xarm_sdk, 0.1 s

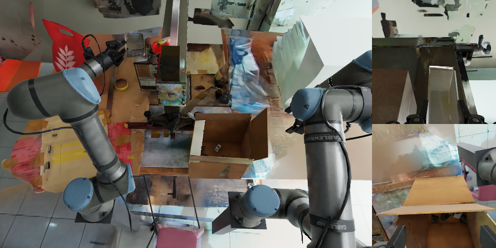R 239 -419 402, 5 24 -97, -98 19 0, 87. L 673 267 364, 83 -55 0, 0 0 100, 37. Camera -180 -42 1030, 53 -1 -85, 3 -100 3
right.set_servo_cartesian([238.7, -418.6, 401.8, -179.9, 14.1, -100.6])
right.set_gripper_position(840)
left.set_servo_cartesian([673.2, 266.6, 363.9, 89.7, 0.0, 56.4])
left.set_gripper_position(360)

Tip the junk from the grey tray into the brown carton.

right.set_servo_cartesian([238.8, -418.6, 401.7, -179.9, 14.0, -100.7])
right.set_gripper_position(843)
left.set_servo_cartesian([680.0, 255.0, 330.4, 89.7, 0.0, 56.2])
left.set_gripper_position(262)
